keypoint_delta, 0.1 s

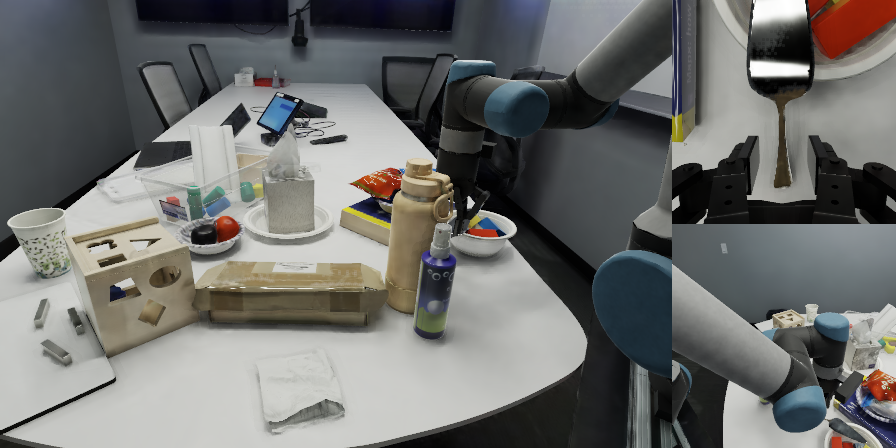R 233 341 729, 1 100 1, 80 0 -60, 32. Camera 437, 1 43 90, 100 -2 0

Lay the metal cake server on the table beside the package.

R500524500511500492490500508
